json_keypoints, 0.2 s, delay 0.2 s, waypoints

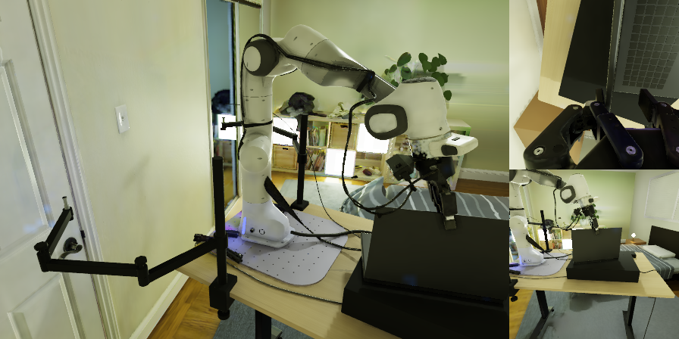R 614 -115 295, 35 -2 -94, -32 94 -14, 43. Camera 590 -939 708, -50 78 -38, 84 54 0
{"arm": {"points": [572.0, -112.7, 407.0, 624.1, -144.8, 299.0, 604.1, -85.6, 290.2]}}

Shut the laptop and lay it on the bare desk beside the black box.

{"arm": {"points": [567.0, -103.5, 404.0, 612.7, -113.4, 293.0, 606.4, -94.3, 290.6]}}
